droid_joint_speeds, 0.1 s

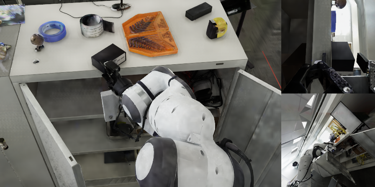R joints -7 48 37 -92 124 143 -75, 739 419 21, 57 82 -3, 2 3 100, 64. Camera -28 6 855, 63 22 -75, 34 -94 0

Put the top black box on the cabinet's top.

[-0.02, -0.10, 0.00, -0.09, 0.02, 0.09, 0.01, 0.27]
